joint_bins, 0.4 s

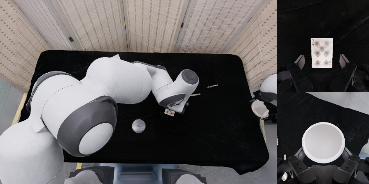R joints -15 -7 -25 -142 -5 135 -9, 358 -542 205, 0 0 -100, -95 -32 0, 81. L joints -17 37 -30 -113 28 141 90, 416 -185 45, -2 1 -100, 33 94 0, 75. Camera 133 -9 861, 41 2 -91, 4 -100 -1

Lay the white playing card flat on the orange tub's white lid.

128 128 128 128 128 128 128 126 126 130 131 126 130 133 126 226
